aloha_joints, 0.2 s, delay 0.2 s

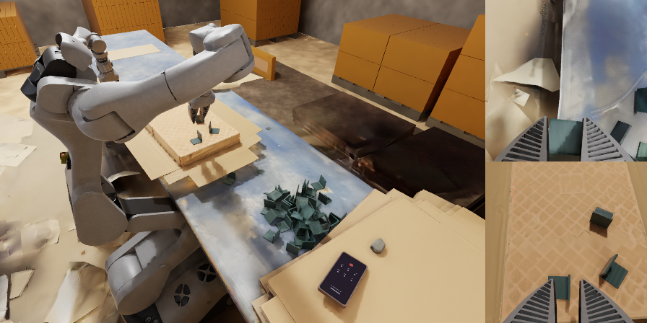R joints 44 -26 -104 -113 97 -54 13, 374 131 233, -1 41 -91, 100 1 0, 29. L joints 87 88 -13 -20 -150 60 54, 172 866 92, 6 23 -97, 99 8 8, 40. Camera -17 -832 839, 42 65 -63, 84 -54 0
[1.523, 1.542, -0.226, -0.357, -2.623, 1.054, 0.949, 0.33, 0.772, -0.446, -1.812, -1.969, 1.701, -0.947, 0.224, 0.24]

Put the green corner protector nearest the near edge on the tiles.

[1.486, 1.543, -0.294, -0.343, -2.562, 1.088, 0.981, 0.29, 0.772, -0.446, -1.812, -1.969, 1.701, -0.947, 0.224, 0.25]
